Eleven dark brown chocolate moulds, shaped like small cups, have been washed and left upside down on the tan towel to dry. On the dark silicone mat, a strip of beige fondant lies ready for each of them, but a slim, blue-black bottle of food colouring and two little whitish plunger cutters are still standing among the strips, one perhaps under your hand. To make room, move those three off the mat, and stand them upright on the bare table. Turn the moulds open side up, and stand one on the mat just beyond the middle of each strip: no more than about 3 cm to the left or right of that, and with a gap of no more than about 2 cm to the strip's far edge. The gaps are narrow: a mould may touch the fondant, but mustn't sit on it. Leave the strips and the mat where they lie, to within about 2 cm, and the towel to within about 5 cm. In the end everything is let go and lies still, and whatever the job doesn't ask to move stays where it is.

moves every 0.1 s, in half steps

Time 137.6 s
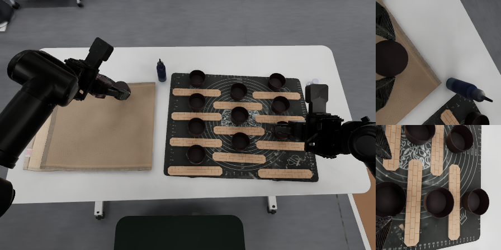C568 R578697330490588546599510503084e614621229 L445696363532586540580498440057e404619263

R453472504490506530500 L536448484505498482490
R452478503488506532500 L545464476505498472490
R449480505488506532500 L550480469505498469490
R449480505488504532500 L549484471506498471490
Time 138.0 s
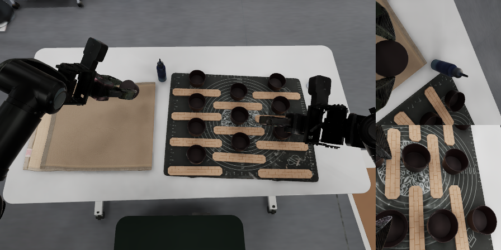C568 R568694330473588540595530498084e612622232 L453689359545578543579487440057e399622257

R449480502488504532500 L550484466503498470490
R449480502488506532500 L547484469503498470490
R448480501486506533500 L549482471506496471490e497540452
R448480501486504533500 L549486468505496469490e502542451
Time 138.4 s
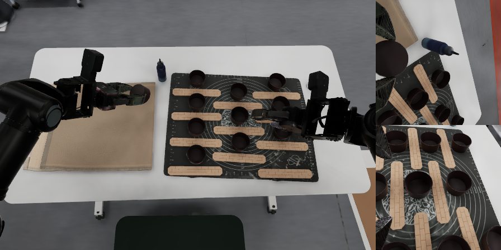C568 R557690330454583533586551491084e609623237 L463685353560566546576473441057e397628248

R448480501488504532500 L553484467504498468490
R448482501488504532500 L552484468505498469490
R446482499486504533500 L552482468505498469490
R448482501486504533500 L552486465503498470490
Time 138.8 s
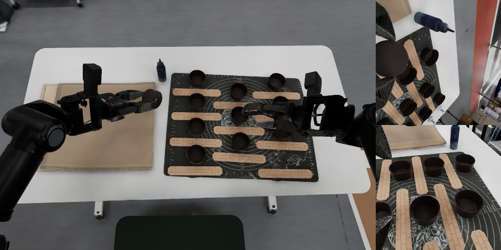C568 R545685330435571527569570482084e604626241 L475681347573547550568457441057e398636238

R448482501488504532500 L552484468503498470490
R448480501488506532500 L553482467505498469490
R446480499486506533500 L553484467505498469490
R448482498486504533500 L552486465505498469490
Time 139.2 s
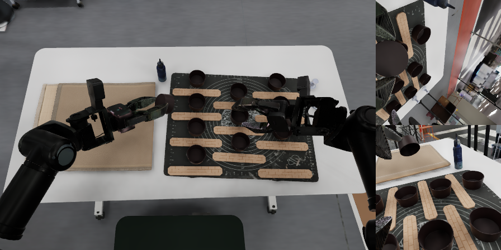C568 R534681330420556524550582473084e600629244 L485678341580528552558445440057e401642230

R449480500488504532500 L550482466504498468490
R448476501488504532500 L550480466502498469490
R446472499486504533500 L550474469503496470490
R448468501485504532500 L550468469503496470490
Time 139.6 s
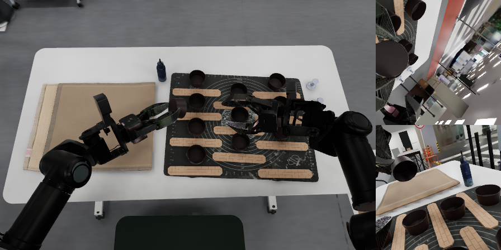C568 R523676330410538522528589463084e594632247 L495673335583509555547436439057e407647223

R470480499492502518500 L531478478503498482490
R470478499495502518500 L530476479503500482490
R460464500490504528500 L538462477504498475490
R455464497486504533500 L543462473504498468490e550524466
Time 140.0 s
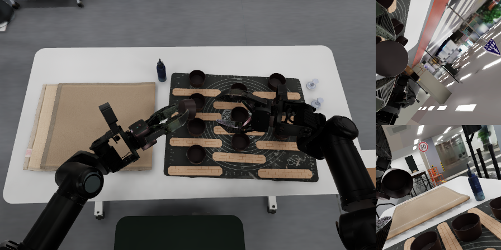C568 R515669330405523522511590457084e590634248 L502666330583494555536430438057e413651218

R465472496487504530500 L537466475504498468490e550522472
R479480497490502522500e488504505 L519482488503496479490
R485488498493502517500 L512490492501498486490
R494494500498500507500 L506496495499500493490
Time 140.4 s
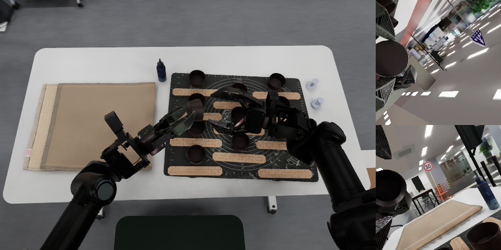C568 R511666330403510523498587451084e587635249 L506662328580481556527427437057e420653215

L503500497
hold
hold
hold
R494502500 L507502499
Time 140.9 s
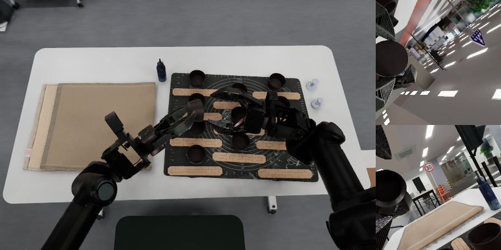C568 R511665330403510523497587452084e587635249 L506662328580481556526427437057e420653215

R487504501 L513502502
R480500499 L520504504
R479498497 L522502507
R485498495500500500468 L517500504
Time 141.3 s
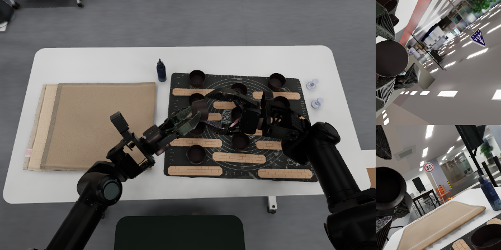C568 R507666329403510523497587452082e586637248 L510663328580481556526426437057e422654216

R492498497500500500468 L508500503e491496511
R499498498500500500473 Le488496511
R500498500500500500488
R502500499500500500491 L502500499501500502523
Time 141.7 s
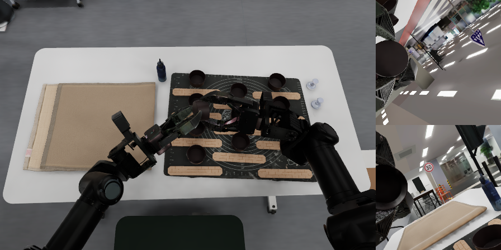C568 R506666329403510523497587452062e586637247 L510663328580480556526426437059e421654217

R502500499500500500491 L500500497501500502523
R506500500500500500491 L496498498500500500519
R510500502 L493498498500500500509
R532506506 L478494496
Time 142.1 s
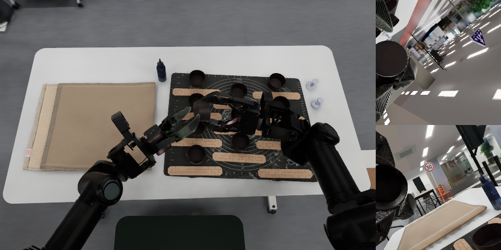C568 R508666329403509523497587452062e586636248 L510663328581481556526427437079e420653216

R549508507500500497490 L464490492
R559518504504500486490 L448486490
R561520497509498476490 L441484488
R560518490513498470490 L436482487
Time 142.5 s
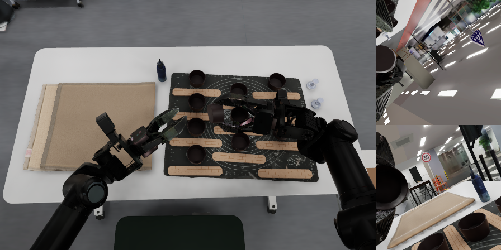C568 R517669329404517522505589454062e590633249 L501661326580481556526427437079e414652213

R558520484514496467490e562474467 L436482487
R555522478514494467490e560472469 L440484486
R555524475515494466490 L441484488
R553522475514494467490 L454486490
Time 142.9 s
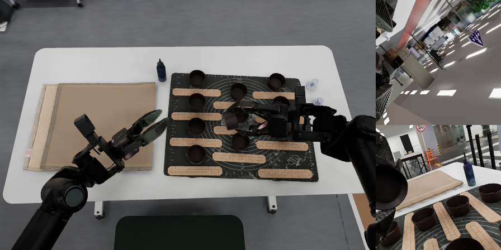C568 R530675324411541522532588465062e602628242 L488657323580481556526427437079e406648209

R555520478514496467490 L462488493
R554520479515496466490 L479492494
R555520478514494467490 L486496496
R555520478514494467490 L495496497
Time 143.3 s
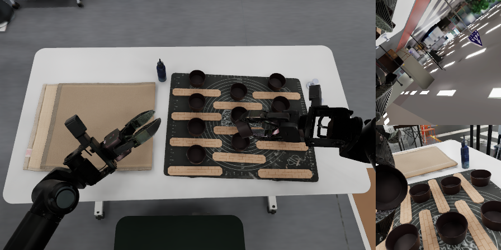C568 R540679321421557523551582473062e609624236 L484656322580481556526427437079e403646208

R557522480515496466490 L497498500
R555522478514496467490
R554520477512494465490
R555520478512494465490
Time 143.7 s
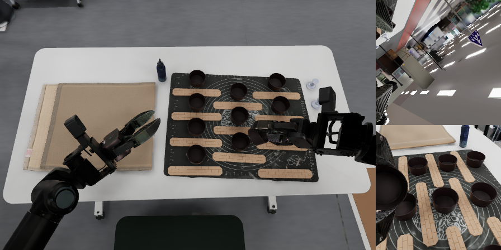C568 R553684316438574528573567484062e616618227 L484656322580481556526427437079e403646208

R555520478514494467490
R555522478514496467490
R552520478514494467490
R553522475512494465490
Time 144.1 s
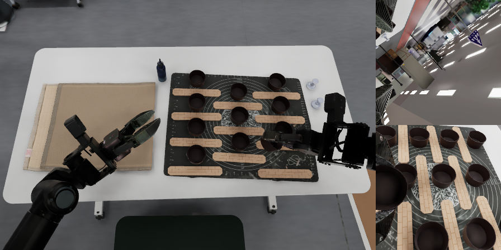C568 R565689313457584534587548492062e621611220 L484656322580481556526427437079e403646208

R554522477514494467490
R553522475514494467490
R553522475512494465490
R547526475512494465490
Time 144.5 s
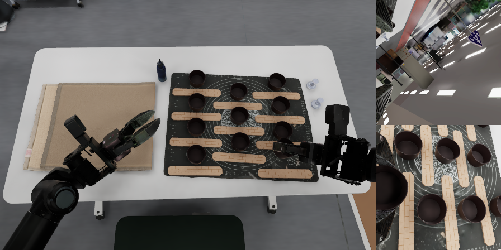C568 R577693309477588542597525500062e624606214 L484656322580481556526427437079e403646208

R540528478512496468490
R519518486505498482490
R511518491505496482490
R514522498512496474490
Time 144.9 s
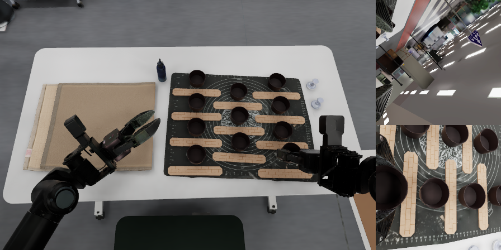C568 R583698307493588548600507503062e624605211 L484656322580481556526427437079e403646208

R502518493507496483490
R495518491
R500516500
R500520500502500499490
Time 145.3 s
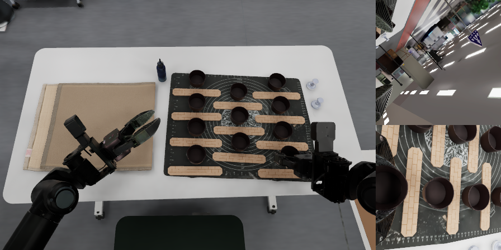C568 R582701306496587549600502505062e623608210 L484656322580481556526427437079e403646208

R501516502
R500516500
R503514503500502497490
R503514500
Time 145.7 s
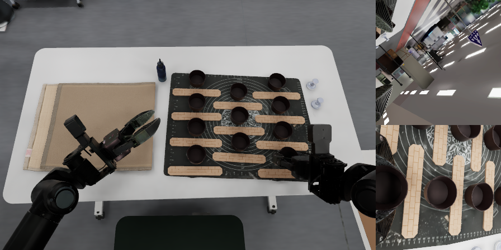C568 R583704306498587549600500504062e622610210 L484656322580481556526427437079e403646208

R501510502
R501506502
hold
hold
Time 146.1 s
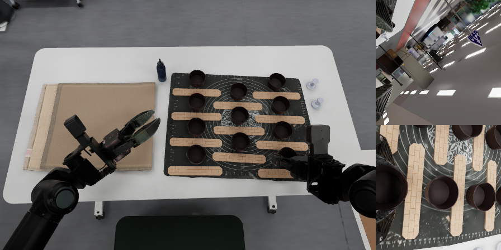C568 R583705306498587549600500504062e622612210 L484656322580481556526427437079e403646208

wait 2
R501504502
R500508503
R498508501
R500506500
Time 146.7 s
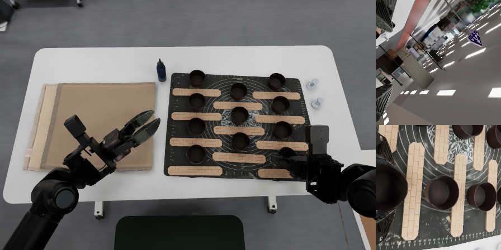C568 R583707306498587549600500504062e621613210 L484656322580481556526427437079e403646208

R500504500502498499523
R500502500502500499524
R499496498500500500520
R497490497498500501509
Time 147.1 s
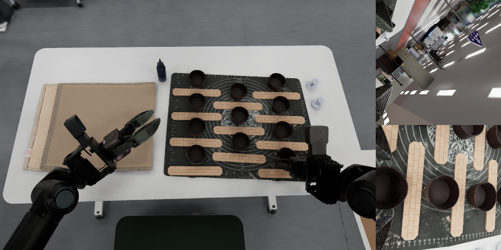C568 R583707306498587550600500504083e621612210 L484656322580481556526427437079e403646208

R500466500
R500444500
R501418502
R500406500
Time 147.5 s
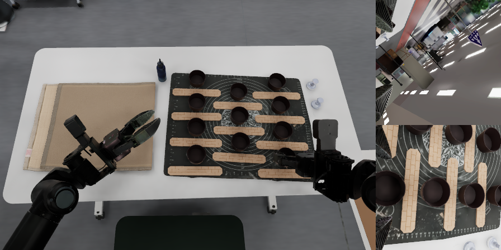C568 R583694306498587549600501504084e624604210 L484656322580481556526427437079e403646208

R501404504
R500410500
R501428502
R498446504
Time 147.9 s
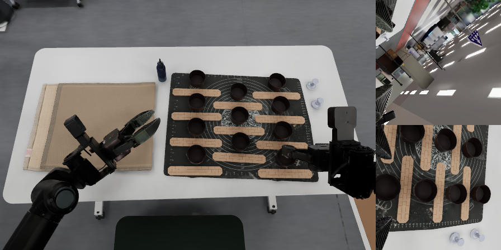C568 R583680306498587549600500504084e626599209 L484656322580481556526427437079e403646208

R498472501
R498488501
hold
hold
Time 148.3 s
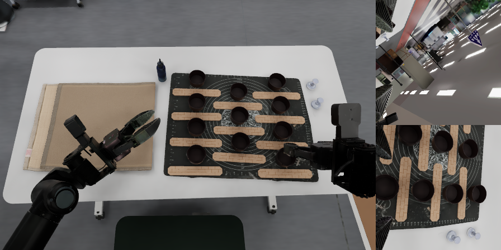C568 R583676307498587550600500504084e626599208 L484656322580481556526427437079e403646208

hold
hold
hold
hold
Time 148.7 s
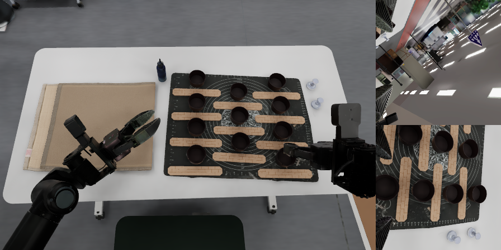C568 R583676306498587549600500504084e626599208 L484656322580481556526427437079e403646208

hold
hold
hold
hold
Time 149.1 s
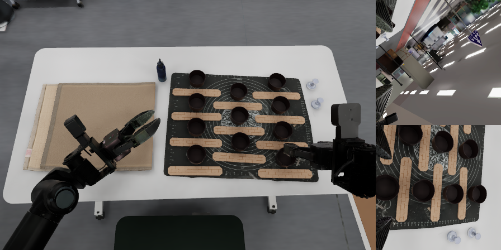C568 R583676306498587549600500504084e626599208 L484656322580481556526427437079e403646208

hold
hold
hold
hold
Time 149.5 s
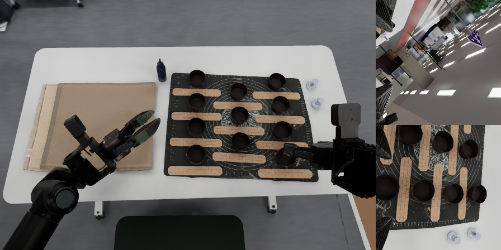C568 R583676306498587549600500504084e626599208 L484656322580481556526427437079e403646208

done
